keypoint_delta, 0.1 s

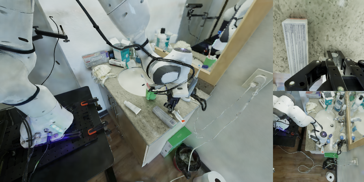R 211 504 360, 9 99 -11, 76 1 65, 17. Camera 518, 1 70 72, 100 -1 0

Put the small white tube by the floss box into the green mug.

R500478500513499512487499489
